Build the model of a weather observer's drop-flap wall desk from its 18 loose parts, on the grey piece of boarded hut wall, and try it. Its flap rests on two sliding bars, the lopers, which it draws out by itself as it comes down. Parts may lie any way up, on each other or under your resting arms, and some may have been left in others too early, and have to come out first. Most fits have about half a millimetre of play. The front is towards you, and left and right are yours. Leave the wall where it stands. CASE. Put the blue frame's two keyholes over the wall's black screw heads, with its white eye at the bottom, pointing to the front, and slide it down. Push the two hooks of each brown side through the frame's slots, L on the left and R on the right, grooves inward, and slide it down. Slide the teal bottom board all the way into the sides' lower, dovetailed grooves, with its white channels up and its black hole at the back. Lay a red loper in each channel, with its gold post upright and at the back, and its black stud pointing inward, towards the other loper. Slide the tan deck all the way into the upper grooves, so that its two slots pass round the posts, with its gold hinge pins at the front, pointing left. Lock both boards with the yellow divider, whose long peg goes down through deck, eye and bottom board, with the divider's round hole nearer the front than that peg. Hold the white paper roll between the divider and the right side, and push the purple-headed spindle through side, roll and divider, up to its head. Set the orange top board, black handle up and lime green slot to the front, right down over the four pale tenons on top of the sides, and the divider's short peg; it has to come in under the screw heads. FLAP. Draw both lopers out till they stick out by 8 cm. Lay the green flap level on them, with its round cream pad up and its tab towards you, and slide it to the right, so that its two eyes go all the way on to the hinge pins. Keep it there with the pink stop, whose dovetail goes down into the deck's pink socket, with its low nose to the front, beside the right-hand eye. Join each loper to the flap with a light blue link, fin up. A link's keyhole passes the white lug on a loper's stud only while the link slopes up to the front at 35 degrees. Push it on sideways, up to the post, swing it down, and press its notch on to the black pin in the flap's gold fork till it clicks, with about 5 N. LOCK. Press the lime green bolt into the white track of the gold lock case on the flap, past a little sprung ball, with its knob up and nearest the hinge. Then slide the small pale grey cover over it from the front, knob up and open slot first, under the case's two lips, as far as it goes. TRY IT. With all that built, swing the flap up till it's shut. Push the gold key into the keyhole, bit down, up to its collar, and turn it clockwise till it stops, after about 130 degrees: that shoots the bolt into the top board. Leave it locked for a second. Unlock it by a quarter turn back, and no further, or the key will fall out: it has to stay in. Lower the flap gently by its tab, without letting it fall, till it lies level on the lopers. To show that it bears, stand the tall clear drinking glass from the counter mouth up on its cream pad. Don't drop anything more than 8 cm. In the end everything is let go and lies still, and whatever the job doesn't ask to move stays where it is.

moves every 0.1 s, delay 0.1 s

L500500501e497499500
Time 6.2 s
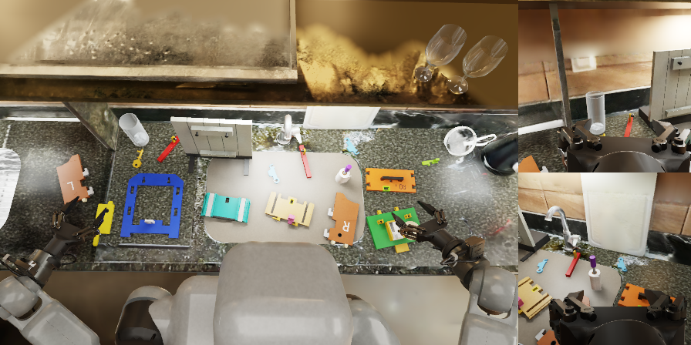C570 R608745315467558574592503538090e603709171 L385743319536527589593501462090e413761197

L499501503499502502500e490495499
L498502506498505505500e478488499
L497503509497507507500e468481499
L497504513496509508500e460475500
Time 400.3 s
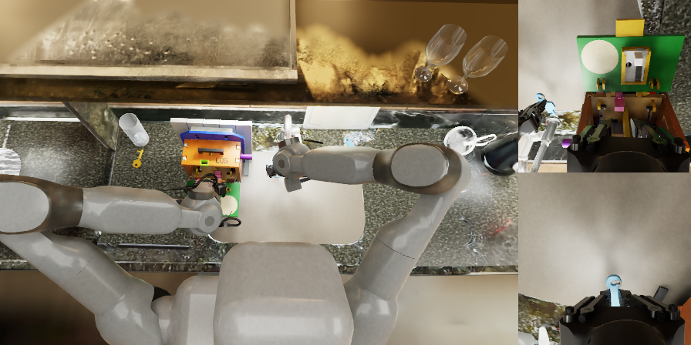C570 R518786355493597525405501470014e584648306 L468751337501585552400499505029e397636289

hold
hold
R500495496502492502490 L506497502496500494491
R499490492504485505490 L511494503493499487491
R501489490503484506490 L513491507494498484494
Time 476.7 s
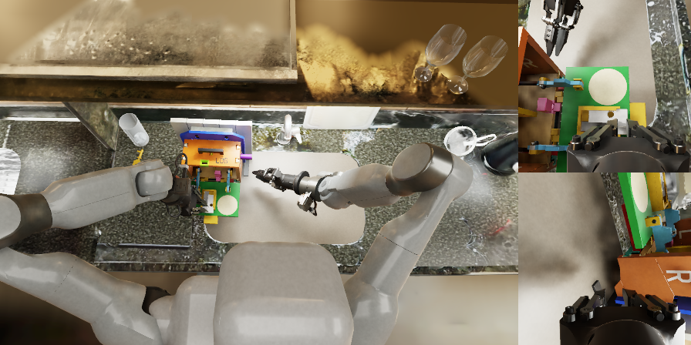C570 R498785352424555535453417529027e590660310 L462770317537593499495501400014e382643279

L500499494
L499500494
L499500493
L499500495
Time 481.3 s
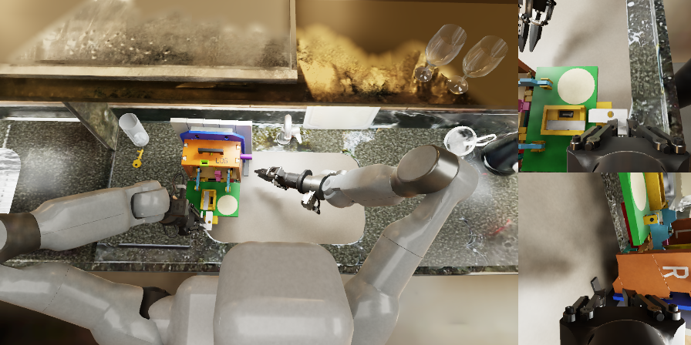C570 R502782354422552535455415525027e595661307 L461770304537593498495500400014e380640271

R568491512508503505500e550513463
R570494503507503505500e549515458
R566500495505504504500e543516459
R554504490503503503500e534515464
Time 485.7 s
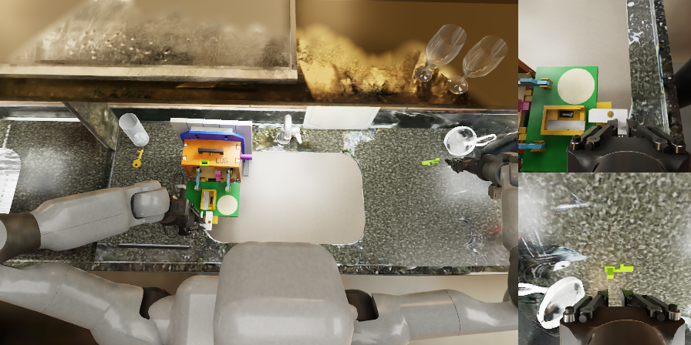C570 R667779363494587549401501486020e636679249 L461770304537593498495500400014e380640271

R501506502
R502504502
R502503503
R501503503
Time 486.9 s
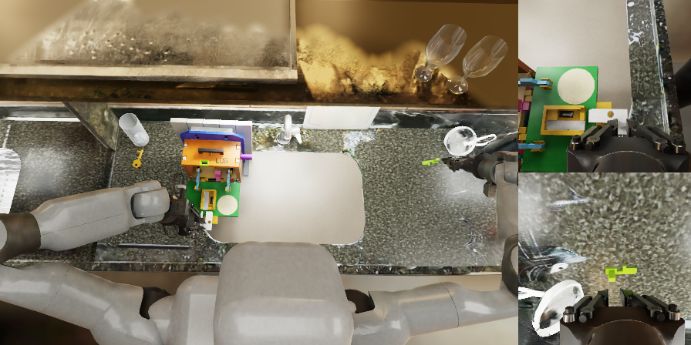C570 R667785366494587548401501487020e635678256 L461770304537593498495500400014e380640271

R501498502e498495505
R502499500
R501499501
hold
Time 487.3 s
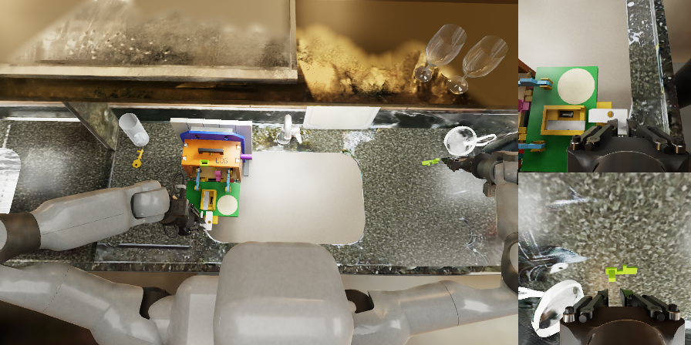C570 R667785366494587548401501487020e634677257 L461770304537593498495500400014e380640271

hold
R500505502500500501507
R500511504501500501507
R500512502500499500505
R499514501
R499514504
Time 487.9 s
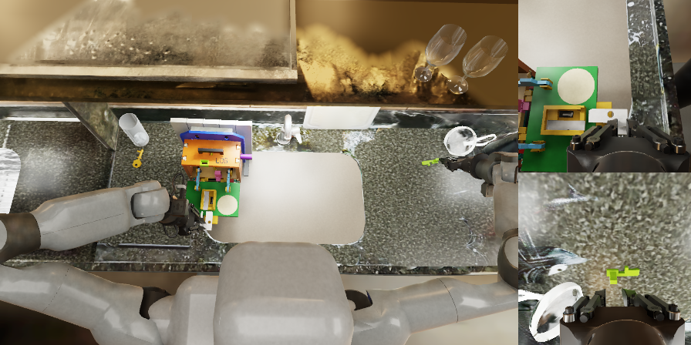C570 R667788368493587549401500486026e634678260 L461770304537593498495500400014e380640271

R499515504
R500514503
R499511502
R499509501
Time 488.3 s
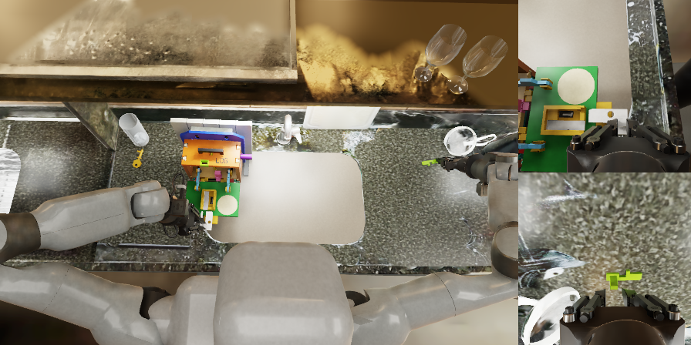C570 R667793369493587549401500486026e633679265 L461770304537593498495500400014e380640271

R499507502
R500507502
R500507502
R499507502
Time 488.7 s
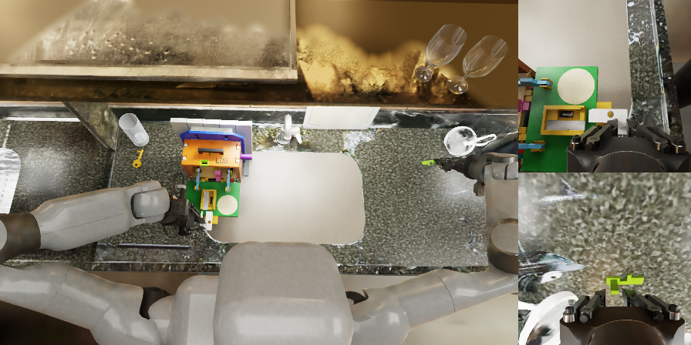C570 R667796370493587549401500486026e632680267 L461770304537593498495500400014e380640271

R499504502
R499502501
R500500501500500500474
R499500501500500501474
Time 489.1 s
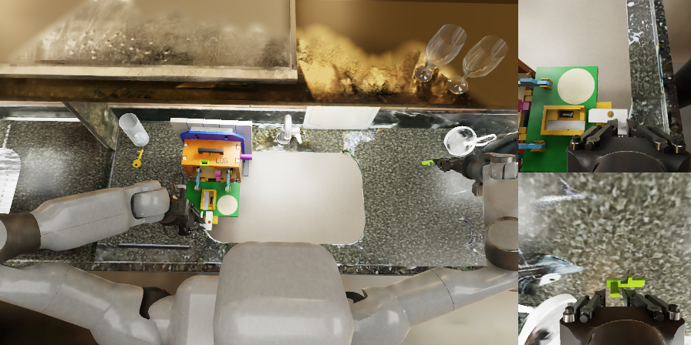C570 R667797370493587549401500486021e632681269 L461770304537593498495500400014e380640271

R499500501500500501485
R499500500500500500490
R499500500500500500490
R499500500500500500490
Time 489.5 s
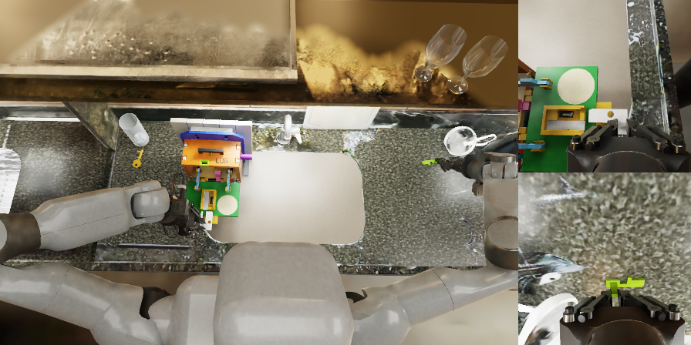C570 R667797371493587549401500486011e632681269 L461770304537593498495500400014e380640271

R500498499
R500496499
R501489499
R500484499
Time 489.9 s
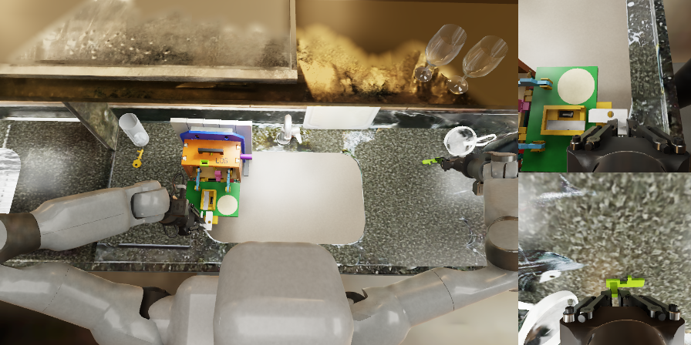C570 R667796370493587549401500486012e632680268 L461770304537593498495500400014e380640271

R500467501
R499453501
R500465505
R499485505
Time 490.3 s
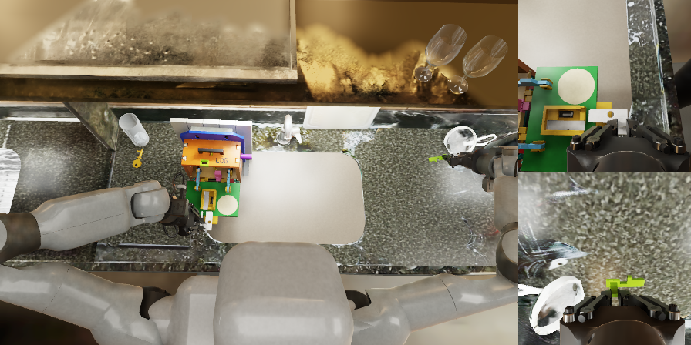C570 R667783370494588548401501486012e633676263 L461770304537593498495500400014e380640271

hold
hold
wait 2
R499488491
R499476483
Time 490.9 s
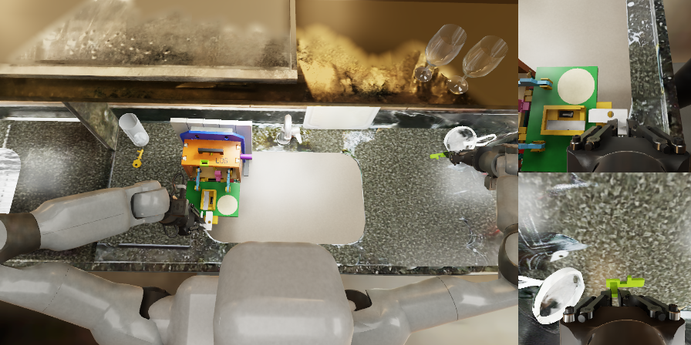C570 R667781369494587548401501486012e633676260 L461770304537593498495500400014e380640271

R497467484
R496465484503500502490
R496476494503500502490
R498487503503501501490
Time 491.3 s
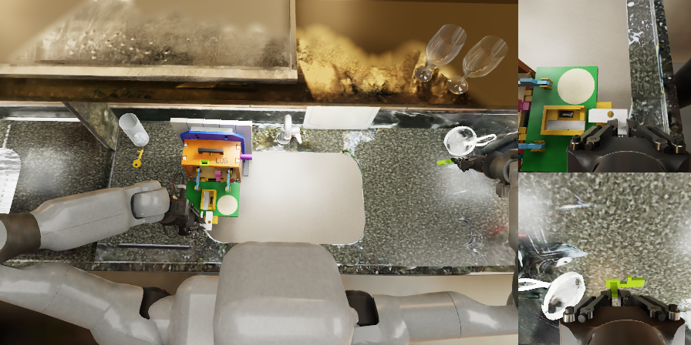C570 R667771361493588548401500486012e636676247 L461770304537593498495500400014e380640271

R499497502
hold
R490500504500498501490e500499502
R461499512500493504490e499495506
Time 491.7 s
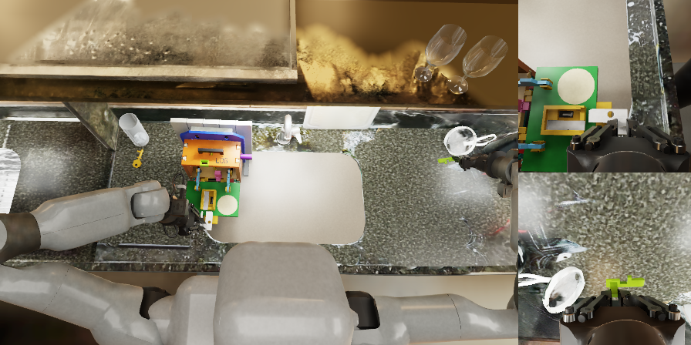C570 R666770362493587549401500486012e636676246 L461770304537593498495500400014e380640271

R419499520500487507490e497491511
R380500521499481511490e496488517
R346502512497476515490e494488524
R323504492495472517490e493489530
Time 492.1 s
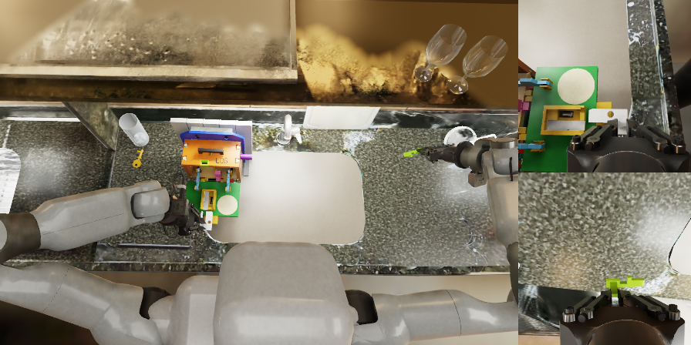C570 R628769369472585545407486467012e635674251 L461770304537593498495500400014e380640271

R389505487496482510490e495494520
R386505471494482512490e494497523
R346499449490476518490e492500531
R387499456492481512490e494500524
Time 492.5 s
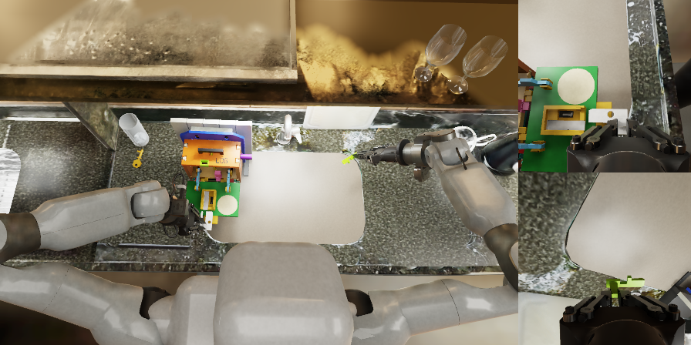C570 R572769361443578527425465444012e633672260 L461770304537593498495500400014e380640271

R400497444492482512490e494503523
R383489424489480516490e492507527
R416491440491484511490e494504520
R438490445492487509490e495506517
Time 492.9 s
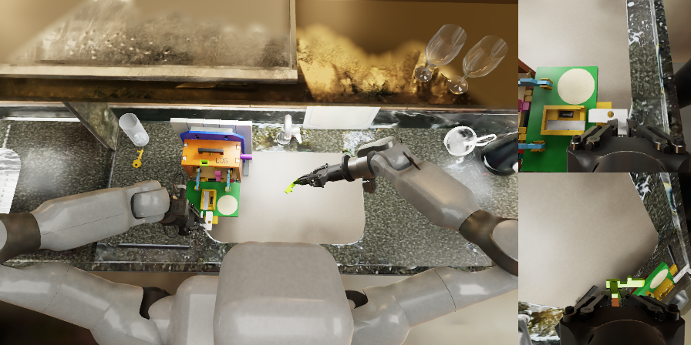C570 R528766336425566499451444433012e630673270 L461770304537593498495500400014e380640271

R438485442492488510490e495507516
R451487448494489508490e495505513
R481496478498495503490e498502506
R496499495
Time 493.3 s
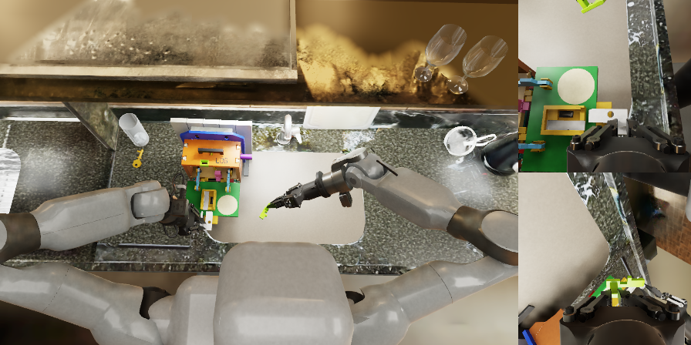C570 R508761317420557483467434433012e628675275 L461770304537593498495500400014e380640271

hold
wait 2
R497500502501499499490e497498505
R491500508505496496490e491491514
R482499516510493491490e481482527
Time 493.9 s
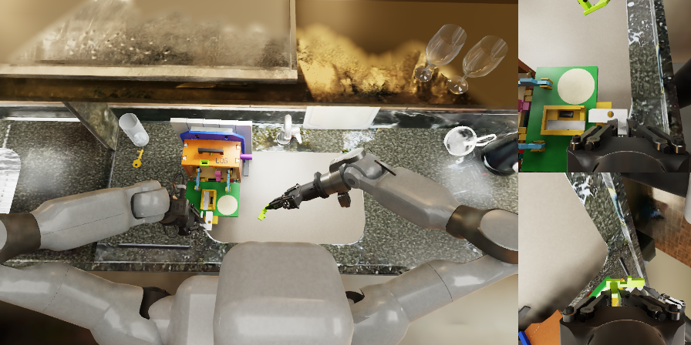C570 R507761317420558482468435431012e626674277 L461770304537593498495500400014e380640271

R473497522516489488490e471473537
R463492523520486486490e460467543
R454490523522484485490e451464544
R446487518523482486490e443463543
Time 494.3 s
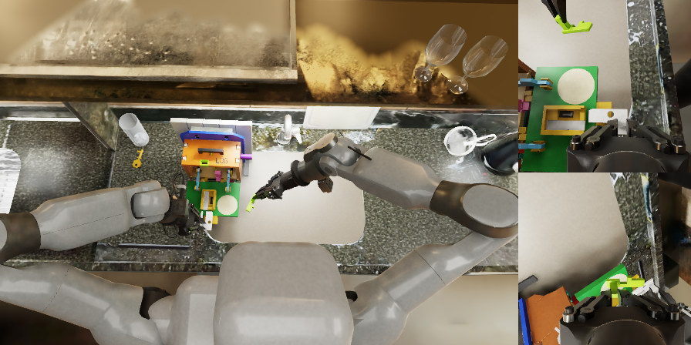C570 R496760326434574487470458414012e615664290 L461770304537593498495500400014e380640271

R442486512523482488490e440465537
R442487504521484490490e441469529
R447489499518486493490e446474522
R457491495513488495490e456481515
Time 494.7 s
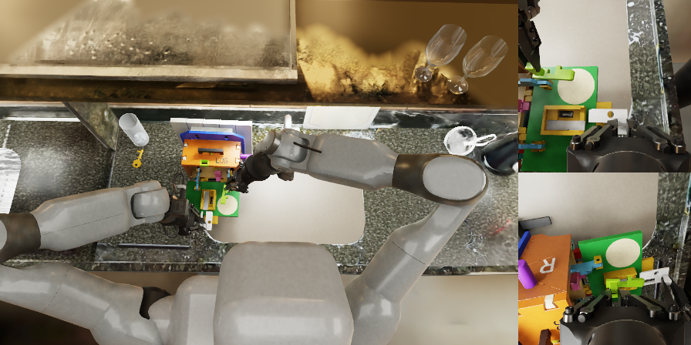C570 R474755331448585499486491401012e594652303 L461770304537593498495500400014e380640271

R473495496508493497490e472489508
R489498499504497498490e487495503
R498499500
R499499501
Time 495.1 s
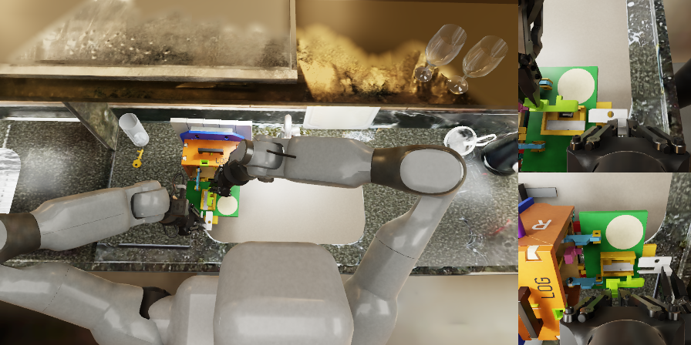C570 R465753329451587503495501400012e583648307 L461770304537593498495500400014e380640271

R499500502
hold
R500499502
hold
R498504501
R495508502
R494510500e485491501
R495510500e484487499
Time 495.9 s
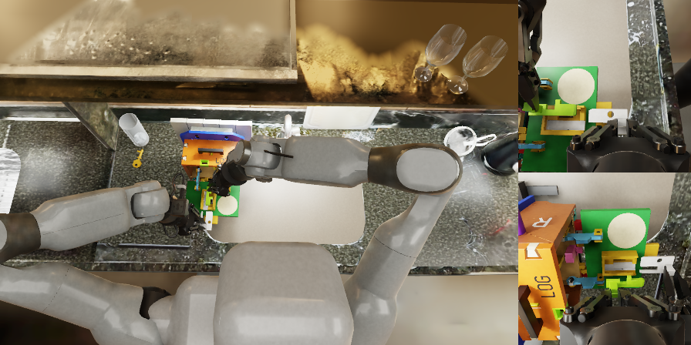C570 R463754329451587504495501400012e581648307 L461770304537593498495500400014e380640271

R498509501
R498508501
R497507501
R497507500e492497501
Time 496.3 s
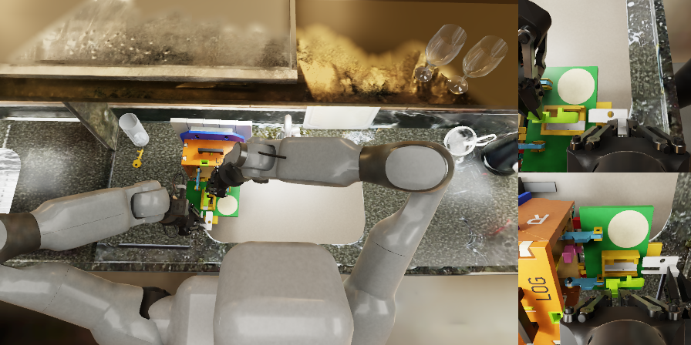C570 R462757330451587504495502400012e577645308 L461770304537593498495500400014e380640271

R497506500e492496500
R499506501500501500490
R499505501
R499505499
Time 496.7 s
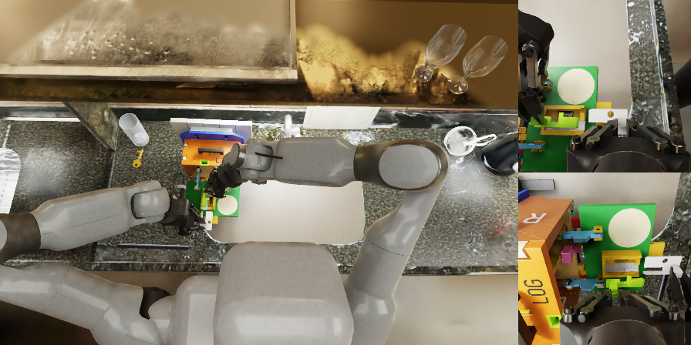C570 R461759330451587504495502400012e574645308 L461770304537593498495500400014e380640271

R498506499
R498506499
R499504500
R500504500
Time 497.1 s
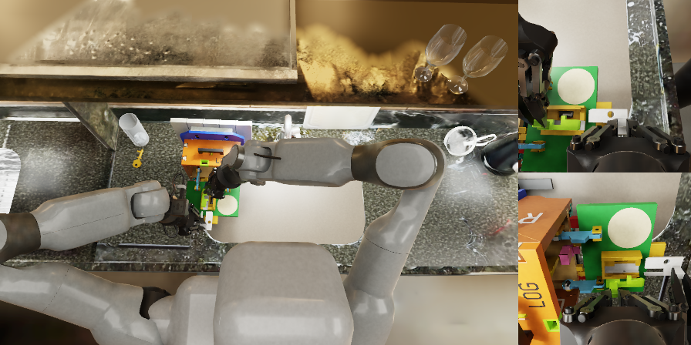C570 R460761330451587504495502400012e574646309 L461770304537593498495500400014e380640271

R500505501
R500506500
R500506501
R501506500
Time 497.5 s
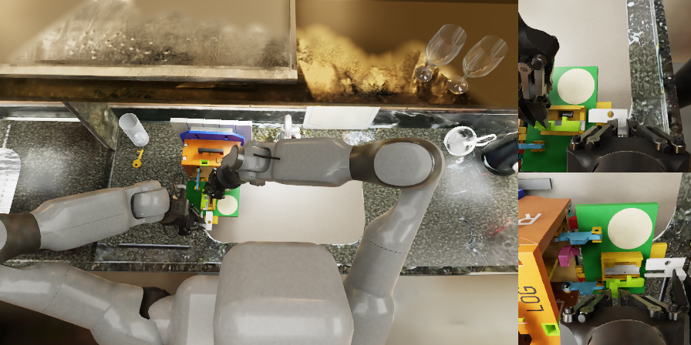C570 R460762330451587504494501400012e573647310 L461770304537593498495500400014e380640271

R501504500
R501502500
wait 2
R500504500
R501506499499500501490
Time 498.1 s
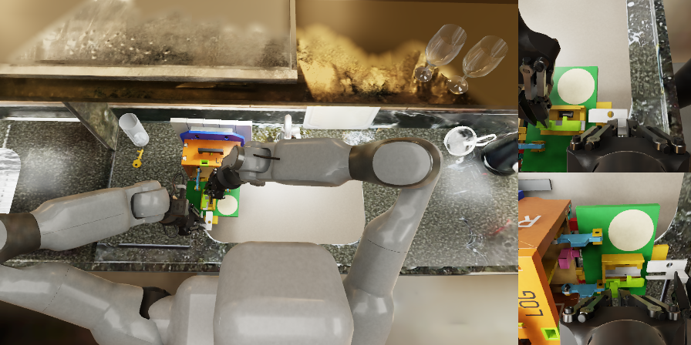C570 R460764330451587504494501400012e573647310 L461770304537593498495500400014e380640271

R501508500
R502507500
R501507500498500500490
R501506501
